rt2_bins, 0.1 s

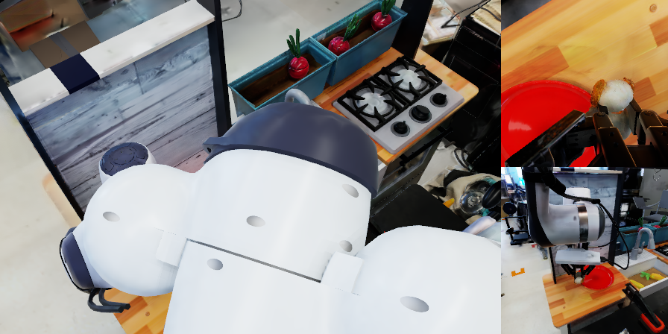R 563 195 175, 3 0 -100, 43 90 1, 24. Camera 154 282 1038, 45 -34 -83, -61 -80 0

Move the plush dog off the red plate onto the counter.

0 125 134 125 128 128 133 255
